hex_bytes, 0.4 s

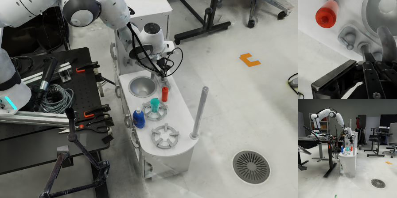R 66 1066 1061, 14 97 21, -81 -1 59, 0. Camera 1202, 0 77 63, 100 -1 0

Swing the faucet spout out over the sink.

807892805800800800FFF
